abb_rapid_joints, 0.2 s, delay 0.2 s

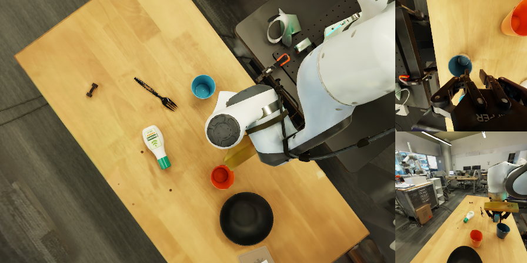R joints 16 16 -18 -144 7 149 82, 419 -25 127, -17 0 -99, 99 0 -17, 28. Camera 545 -34 1166, -3 -3 -100, -81 58 1
MoveAbsJ [16.2,16.4,-18.1,-143.5,7.2,149.3,82.2], vmax, fine, tool0;
g_MoveTo 28.4;

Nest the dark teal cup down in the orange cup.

MoveAbsJ [15.8,16.7,-17.9,-143.7,7.6,149.9,81.2], vmax, fine, tool0;
g_MoveTo 27.8;
